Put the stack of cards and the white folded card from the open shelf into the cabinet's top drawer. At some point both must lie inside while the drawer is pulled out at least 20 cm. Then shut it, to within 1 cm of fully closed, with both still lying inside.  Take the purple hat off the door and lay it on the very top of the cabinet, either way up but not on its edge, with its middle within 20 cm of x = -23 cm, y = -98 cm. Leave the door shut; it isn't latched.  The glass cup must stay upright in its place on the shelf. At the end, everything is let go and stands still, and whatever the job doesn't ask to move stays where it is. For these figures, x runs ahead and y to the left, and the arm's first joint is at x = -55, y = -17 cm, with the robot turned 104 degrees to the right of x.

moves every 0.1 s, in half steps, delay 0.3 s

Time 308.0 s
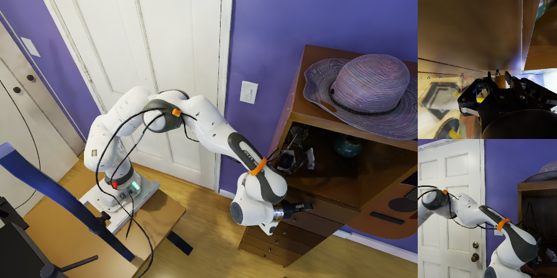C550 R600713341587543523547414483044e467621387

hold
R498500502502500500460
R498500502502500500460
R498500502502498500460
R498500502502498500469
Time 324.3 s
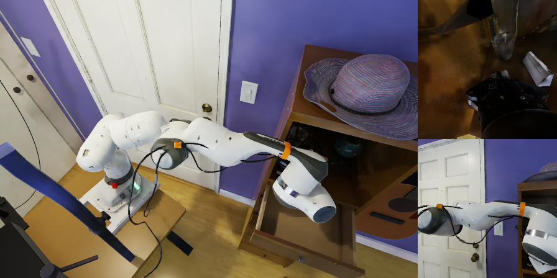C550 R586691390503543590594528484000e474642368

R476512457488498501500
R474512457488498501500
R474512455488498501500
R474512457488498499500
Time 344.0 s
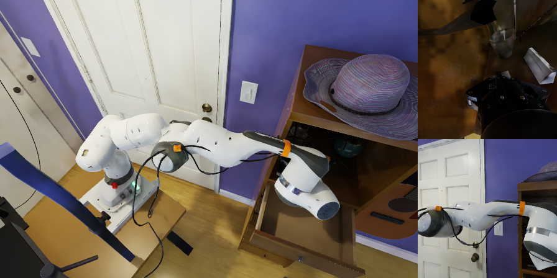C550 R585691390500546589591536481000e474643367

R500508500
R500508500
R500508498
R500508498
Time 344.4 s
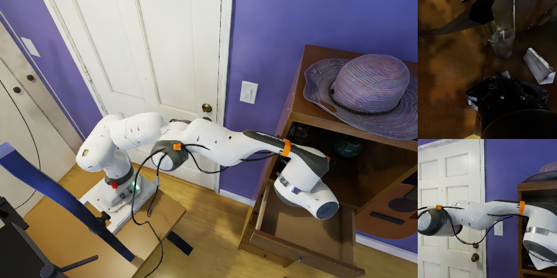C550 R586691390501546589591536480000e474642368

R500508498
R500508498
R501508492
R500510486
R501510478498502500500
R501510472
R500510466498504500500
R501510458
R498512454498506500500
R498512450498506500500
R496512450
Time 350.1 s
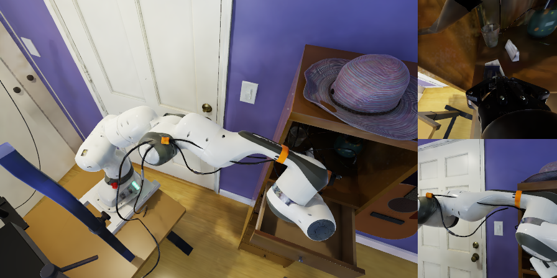C550 R585688365520559578594512468000e468628366

R474484505495500493500
R483480508
R489474507
R493472509
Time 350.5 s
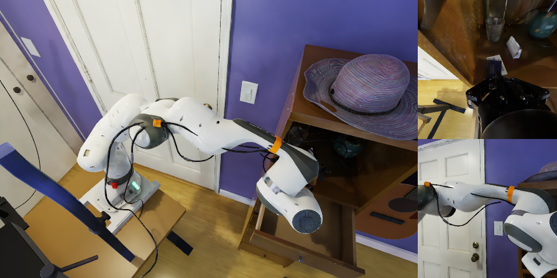C550 R581689364524563574594502467000e464619371

R497470506
R497470506
R499474506
R497482504
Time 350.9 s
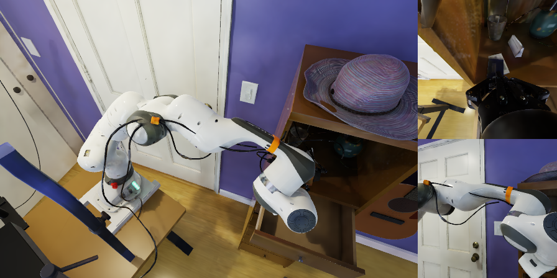C550 R580690364525563573594501467000e462617372

R498492502
hold
hold
hold
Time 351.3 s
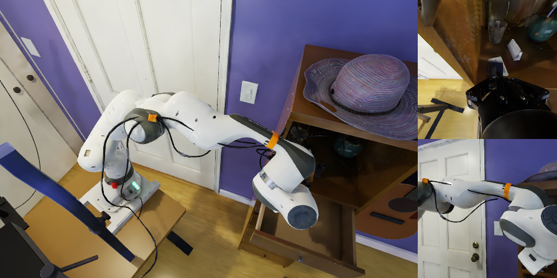C550 R580686365526563573595499467000e461615373

hold
hold
hold
R502500502506498499540
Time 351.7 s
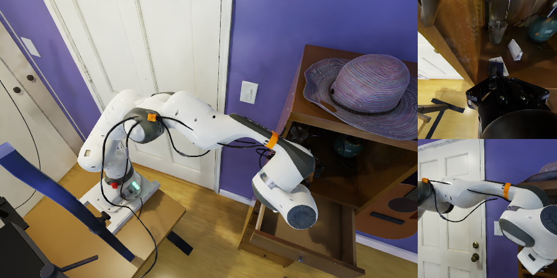C550 R579686365525563573595500467000e461615373

R502500502510498499540
R502500502514496496540
R504498501518496496540
R506496501515496494540
R508494501513496492532
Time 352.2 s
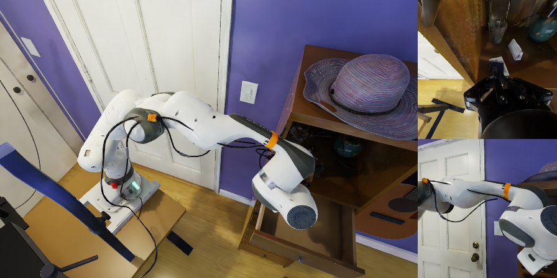C550 R579687365525563574595500468016e461615372

R510500501509496493523
R510506503509496493514
R510512503507496493506
R510516503507496493500
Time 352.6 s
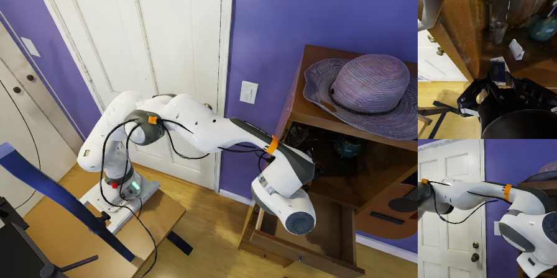C550 R578687365525560576595502467052e461616371

R510510501507496493500
R512510501507496493500
R512510501507498493500
R512506501507498491500
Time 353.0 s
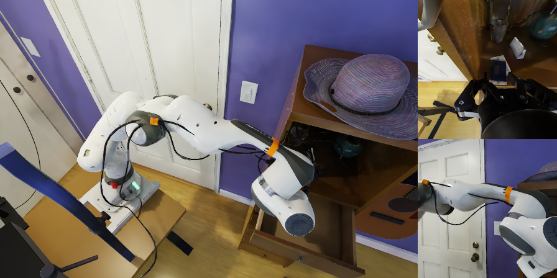C550 R578690365524560576595503468062e462617371

R514508500507498491500
R514512498507498491500
R514510498507498491500
R514506498505498493500
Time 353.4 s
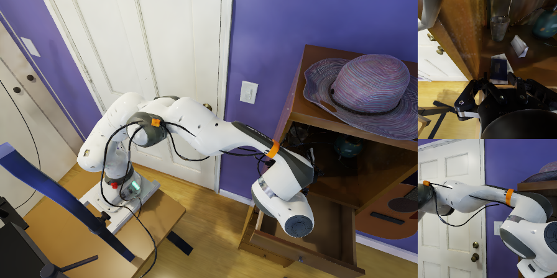C550 R578692365524560577595503469062e463618371

R512504499505498493500
R512504499505498493500
R512504499505498493500
R512504499505498493500
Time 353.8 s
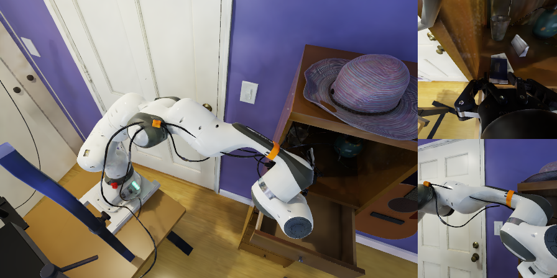C550 R578693365524559577595502469062e463618371

R512504499503500496500
R510504497
R506504499
R504504500
hold
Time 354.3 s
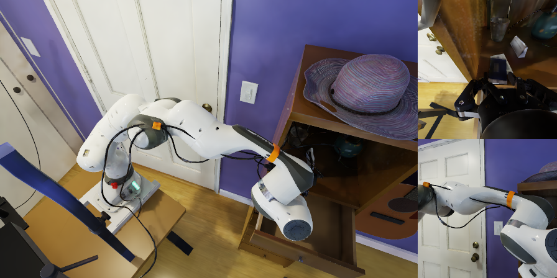C550 R579693365525557578595501469062e463619370

hold
hold
hold
hold
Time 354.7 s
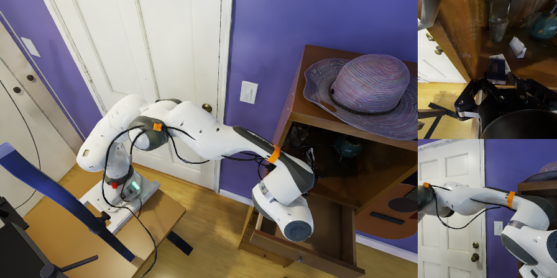C550 R580693365525557578595500469062e464619370

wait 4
R498504500500500500460
R498504500500500500460
R498504500500500500460
R496506500500500500460
R496506500500500500460
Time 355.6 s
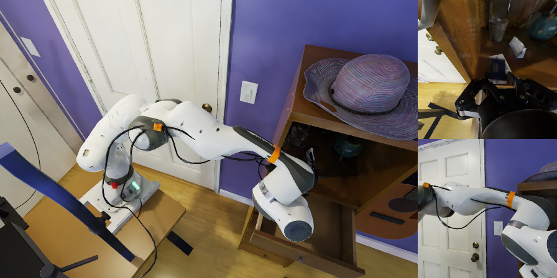C550 R580693365526556578595500469053e464620370

R496506500500500500460
R496506500
R496506500
R496506500
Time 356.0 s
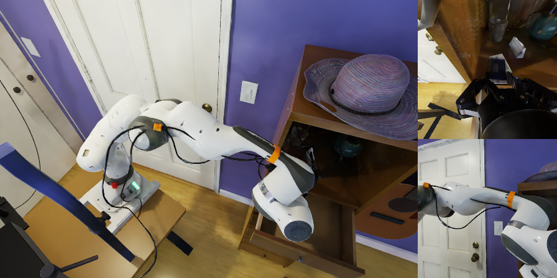C550 R580693365526556578595500469053e464620369

R496506500
R496506500
R496506500
R496506500
R496506500
R496506500
R496506500
R496506500
R496506500
R496506500
R496506500
R496506500
R496506500
R496506500
R496500499
R496494499
R495484491
R494476485
R492472471
R489468457
R489466457
R489466463
R493466479
R497468490
R500468498
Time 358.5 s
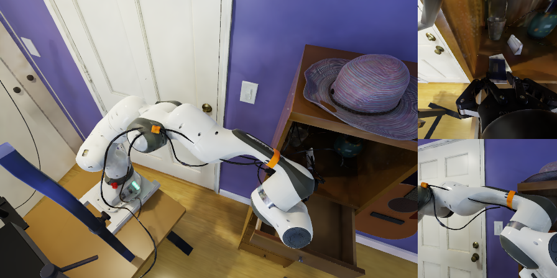C550 R579693360527556578595500467053e463620368

R500468500
R498468498
R498468498
R498472498
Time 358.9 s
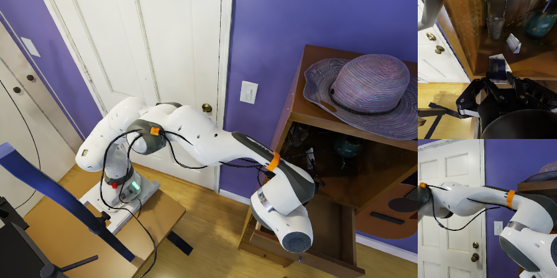C550 R578692358527556578595500467053e463620366

R498480498
R498488498
R498494500
hold
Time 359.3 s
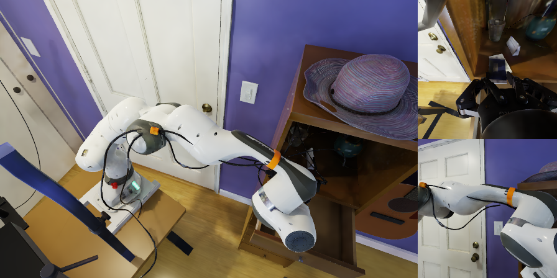C550 R579689358526556578595499469053e463620366

hold
hold
hold
hold
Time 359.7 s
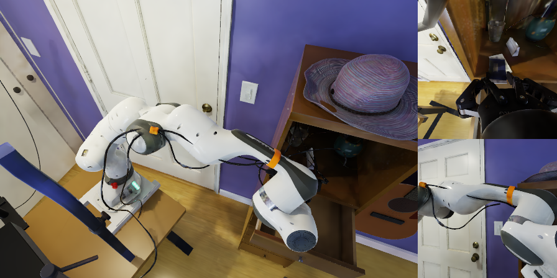C550 R578689358525557578595500469053e463620366

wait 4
R496494497
R495490491
R490476471500504502490
R488466455498506502490
R488464433496524502490
R490468419492540503490
R491478414491554505490
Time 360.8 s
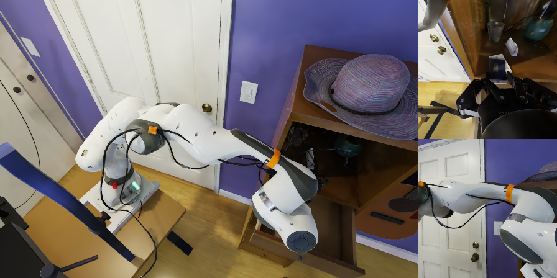C550 R578687356526557578595500468053e462619366

R494486416491564505490
R502496433491568505490
R509504446493572505490
R522516463493572505490
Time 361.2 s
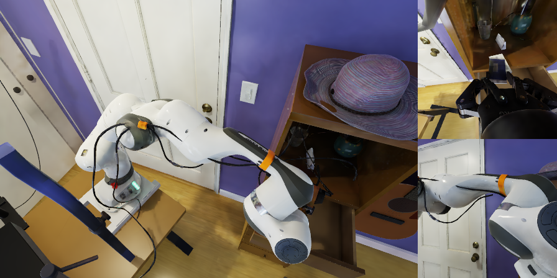C550 R576682340540562568586502448053e457613367

R531524472493572505490
R538532479495570507490
R542536485495568507490
R538532485497560504490
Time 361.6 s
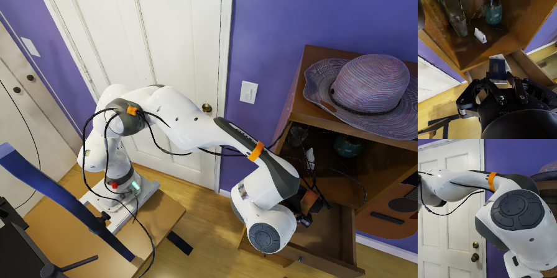C550 R579683332558567547562501422053e453606373

R534528486496552502490
R524518483496538500490
R520514479496530500490
R514510480496520499490
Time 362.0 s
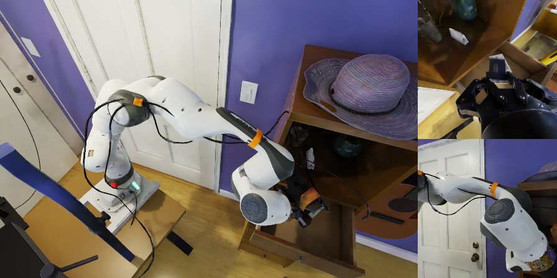C550 R585688332566570527537502407053e452604380

R512508480496514499490
R510506485496508499490
R508504485496506499490
R508504487496506497490
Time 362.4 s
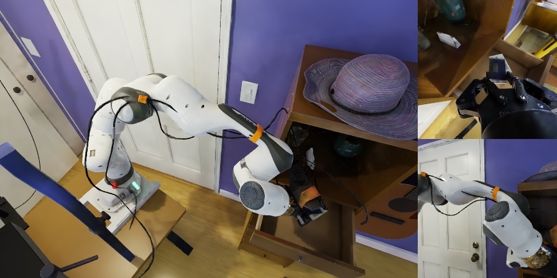C550 R587689331567571520527502404053e453604382

R511504489496506497490
R509506493498504498490
R507506495
R505502495
